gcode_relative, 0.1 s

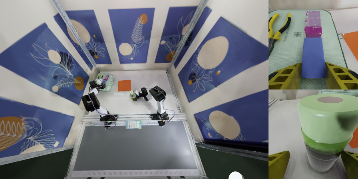R 278 18 25, 13 94 -32, 99 -15 -2, 89. L 418 410 111, 80 -16 -58, -18 -98 2, 36. Camera -166 -16 942, 51 1 -86, -2 -100 -2

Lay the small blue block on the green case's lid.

T1 G91 G1 X0.1 Y-0.3 Z0.3 A0.1 B-0.3 C0.0 S90.3
T2 G91 G1 X0.0 Y0.0 Z0.0 A0.0 B0.0 C0.0 S0.0
